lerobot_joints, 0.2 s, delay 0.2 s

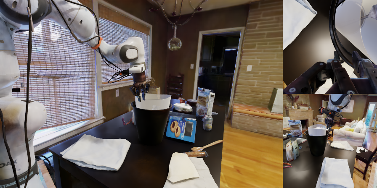R joints 34 -3 -38 -120 -2 127 100, 580 -40 335, 16 0 -99, 97 -20 15, 28. Camera -2 -594 538, 71 68 -21, 69 -72 1
{"j1.pos": 34.3, "j2.pos": -2.6, "j3.pos": -37.9, "j4.pos": -119.7, "j5.pos": -2.2, "j6.pos": 126.8, "j7.pos": 99.7, "grip.pos": 32}

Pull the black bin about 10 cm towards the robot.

{"j1.pos": 35.4, "j2.pos": -6.6, "j3.pos": -36.7, "j4.pos": -128.3, "j5.pos": -6.2, "j6.pos": 135.7, "j7.pos": 94.9, "grip.pos": 32}
